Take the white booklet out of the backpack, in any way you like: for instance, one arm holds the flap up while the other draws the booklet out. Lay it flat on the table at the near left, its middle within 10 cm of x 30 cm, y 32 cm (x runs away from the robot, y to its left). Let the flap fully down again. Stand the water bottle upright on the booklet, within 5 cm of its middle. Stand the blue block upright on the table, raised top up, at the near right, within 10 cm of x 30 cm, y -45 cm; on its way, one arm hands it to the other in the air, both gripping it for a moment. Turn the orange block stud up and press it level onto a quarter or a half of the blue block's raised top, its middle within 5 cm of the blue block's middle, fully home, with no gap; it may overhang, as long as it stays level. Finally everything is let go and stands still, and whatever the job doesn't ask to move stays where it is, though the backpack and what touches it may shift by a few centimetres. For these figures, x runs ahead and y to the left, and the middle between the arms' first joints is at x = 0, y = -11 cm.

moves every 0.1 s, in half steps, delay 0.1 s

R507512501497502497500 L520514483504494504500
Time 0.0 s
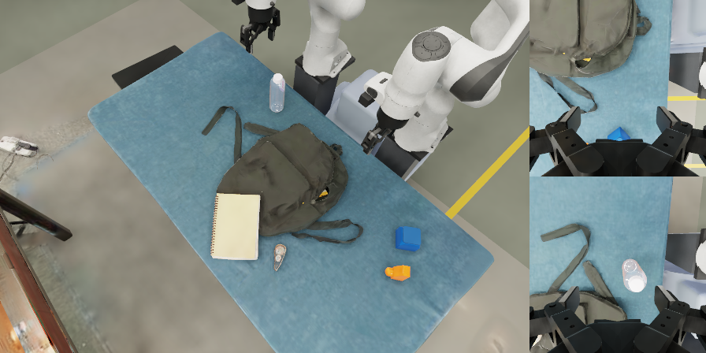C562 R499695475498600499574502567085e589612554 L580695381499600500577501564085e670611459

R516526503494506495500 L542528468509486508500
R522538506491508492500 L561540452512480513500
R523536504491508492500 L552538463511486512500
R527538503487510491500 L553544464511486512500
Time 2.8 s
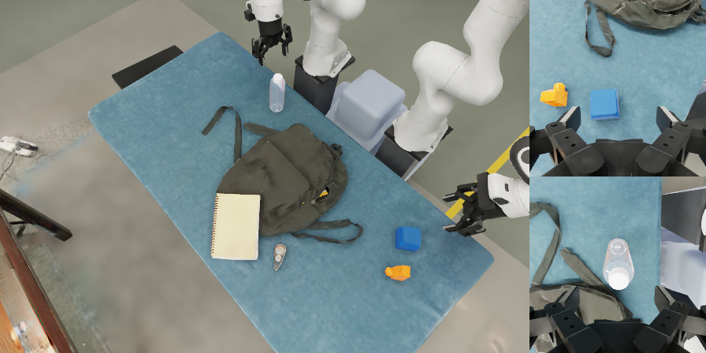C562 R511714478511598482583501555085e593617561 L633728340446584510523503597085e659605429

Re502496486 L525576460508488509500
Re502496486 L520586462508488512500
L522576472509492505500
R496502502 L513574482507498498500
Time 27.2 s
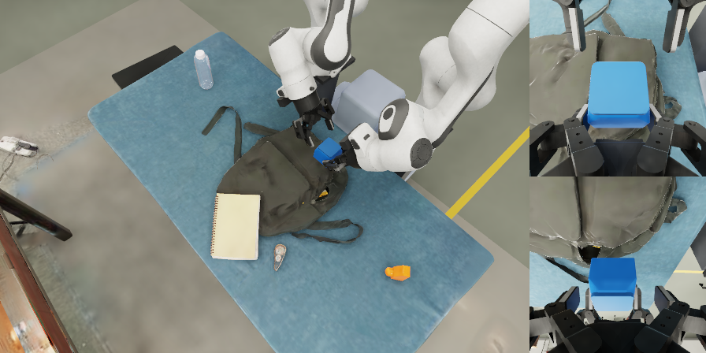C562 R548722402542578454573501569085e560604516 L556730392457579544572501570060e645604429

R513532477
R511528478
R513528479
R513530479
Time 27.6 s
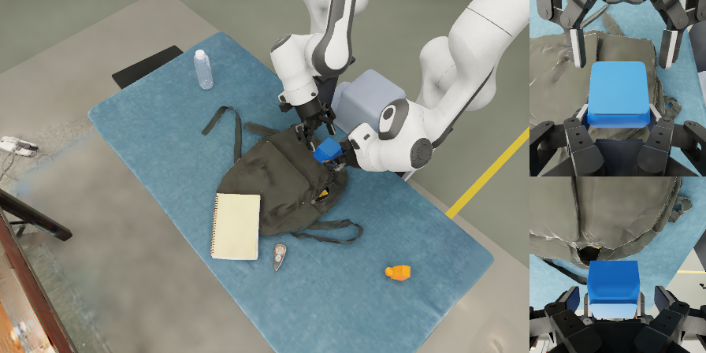C562 R549725400542578454573501569085e558605513 L556730392457579544572501570060e645604429

R513532479
R513532479
R512528481
R509524484
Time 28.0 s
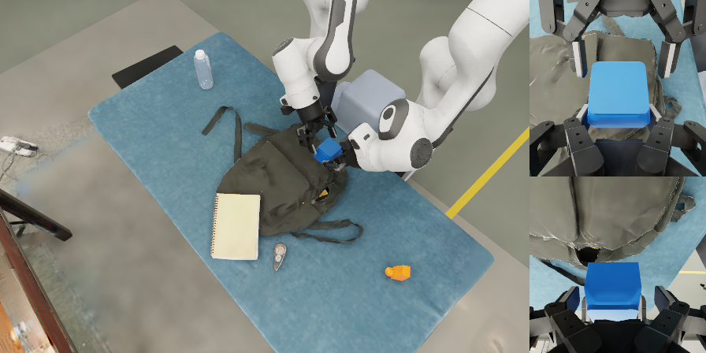C562 R550728399542578454573501569085e557606511 L556730392457579544572501570060e645604429

R506518487
R505516488
R505514488
R505514488
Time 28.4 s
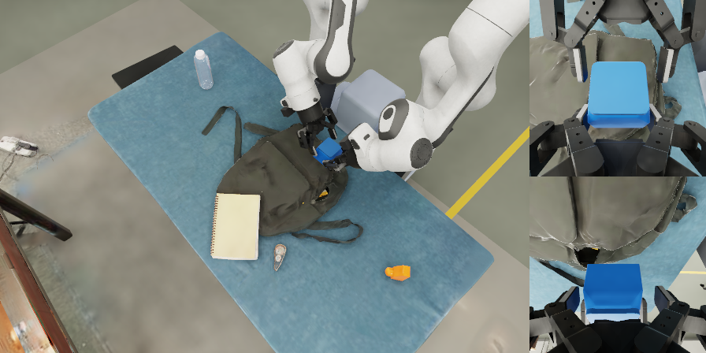C562 R551728398542579455573501569085e557606509 L556730392457579544572501570060e645604429

R504512490
R502510491
R501506496
hold
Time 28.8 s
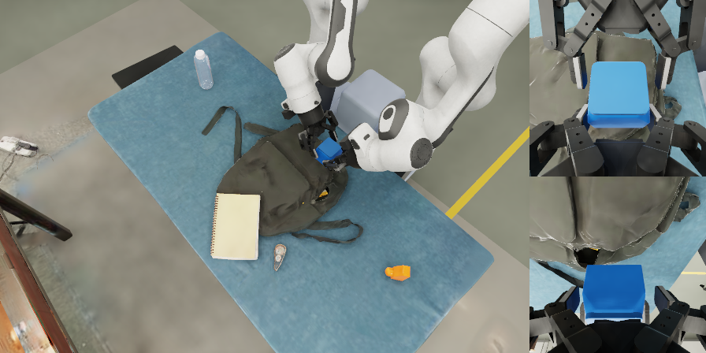C562 R551730397542579455573500569085e556606508 L556730392457579544572501570060e645604429

hold
R499496501
R499496501
R497496503
R499496504
R499496504
R499496504
R499496504
R499496504
R499496504500500500460
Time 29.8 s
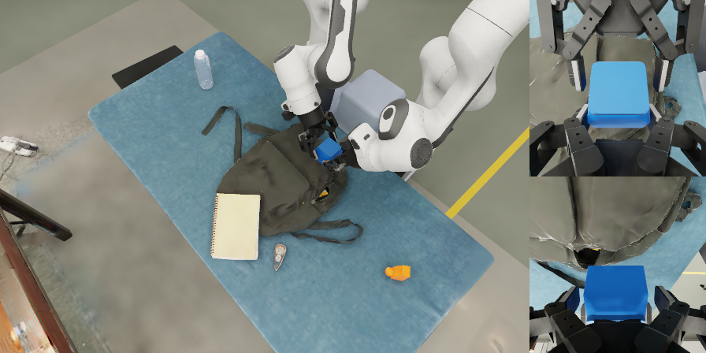C562 R551730397542579455573500569085e555607507 L556730392457579544572501570060e645604429

R499496504500500500460
R499496504500500500460
R500496503500500500460
R502498504501498499460
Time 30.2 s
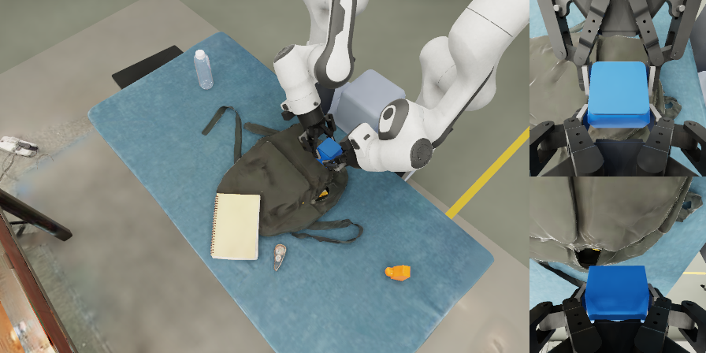C562 R551730397542579455573501569060e555607507 L556730392457579544572501570060e645604429

R502498504501498499460
R502498504501498499460
R502498504
R502498504
R502498504
R502498504
R502498504
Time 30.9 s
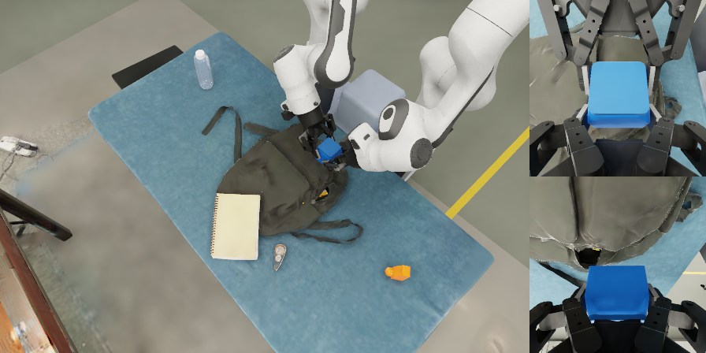C562 R551730397542579455573500569060e555607507 L556730392457579544572501569060e645604429

R503498503
R503498503
R503498503
R503498503 L501500499499500499525
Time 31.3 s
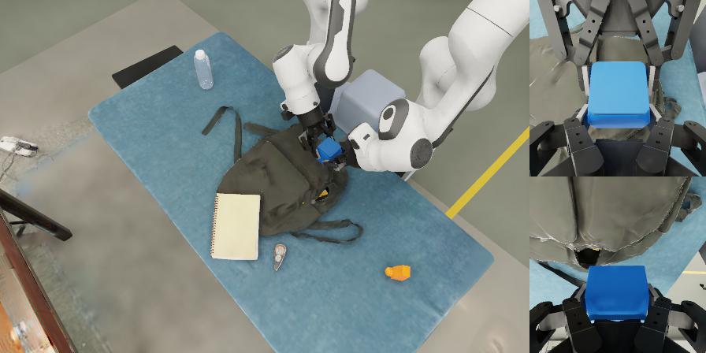C562 R551730397543579455572500569060e555607507 L556730392456578544572501570060e645604429

R503498503 L501500499499500499525
L501500499499500499525
L503500497499500499519
R494504500 L503500497499500499507
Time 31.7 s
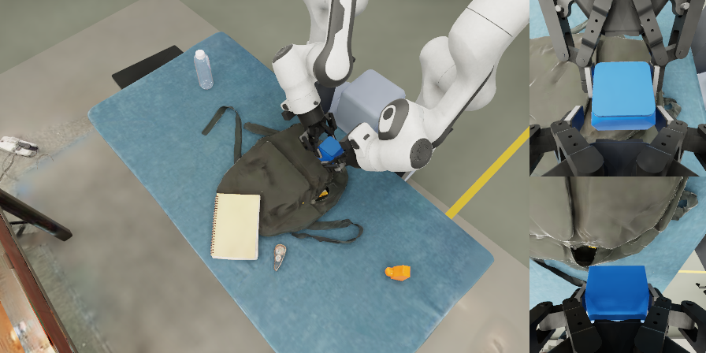C562 R552729397544578456571499570060e556606508 L556730392456578544572500570085e645604429

R494508500
R494510500
R494508498
R493506496
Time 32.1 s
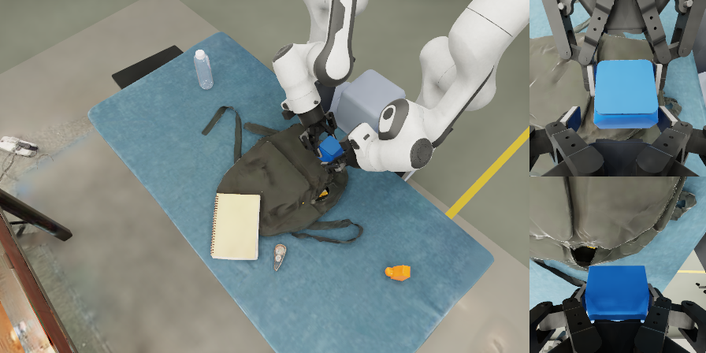C562 R552729398544578456571499570060e556606508 L556730392456579544572501570085e645604429

R496506496
R498504496
R501504496
R501504496
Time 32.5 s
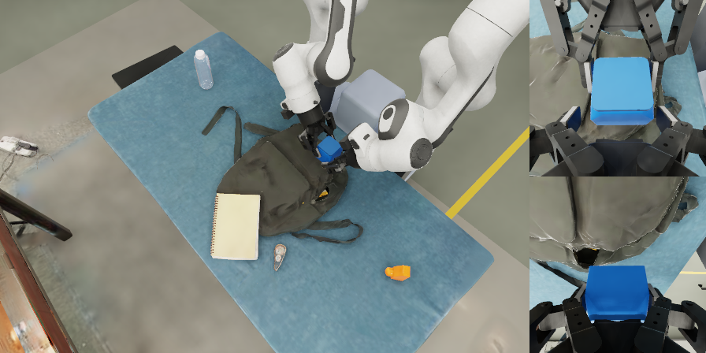C562 R551730398543579456572500569060e556606508 L556730392457579544572501569085e645604429

R503504497
R483500517 L513476488
R463496539 L527454473
R444490557 L536430462
R452486554 L528430474
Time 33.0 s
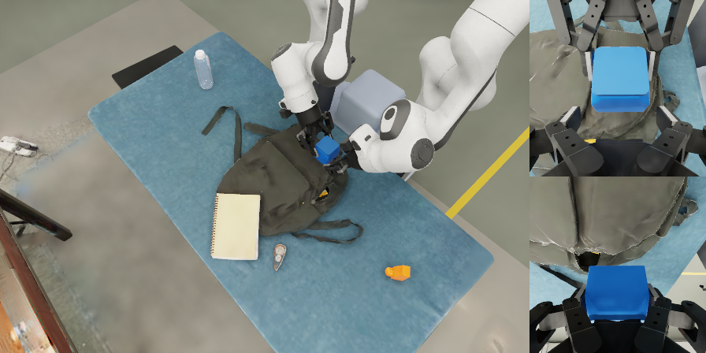C562 R547731400542580456573499568060e556606509 L559728388459581543572500569085e647604430

R451478564497498500490 L526436467500496503500
R452474569 L528448463496494499500
R448472580 L528456453493494493500
R463474566496496499490 L521468468497496495500
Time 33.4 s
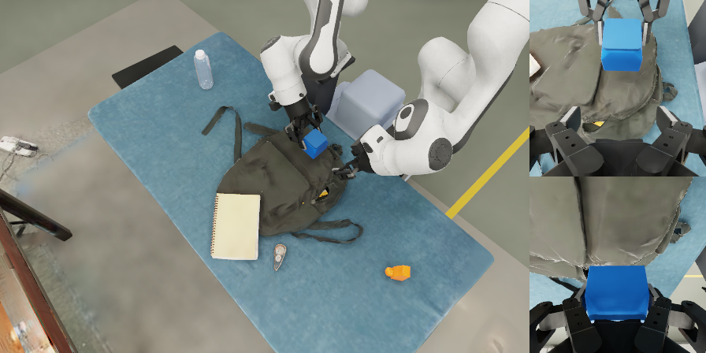C562 R540730407541580456574499567060e556605512 L563722381459582539570501571085e652604432

R460478569494500498490 L516478464492494491500
R462484573496504499490 L515488459489490485500
R454488582496508499490 L515494450485488481500
R468488566496504499490 L508496461488490487500
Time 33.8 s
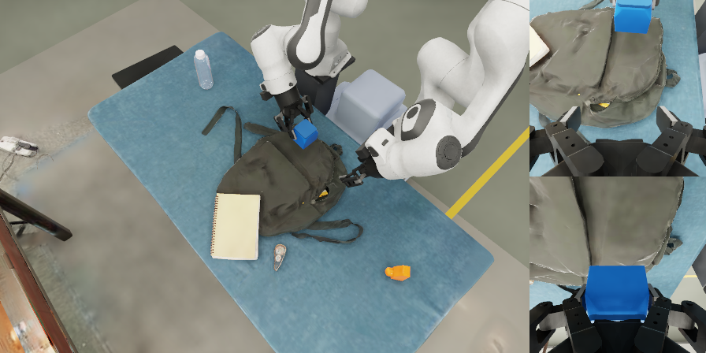C562 R531730417539580455577499563060e558604518 L566719372464587532567501574085e653604433

R466488569494504500490 L506502457486490485500
R465490573494506500490 L508508451486488482500
R457492582494508500490 L512514438483486477500
R468490566493504499490 L506514452489490482500
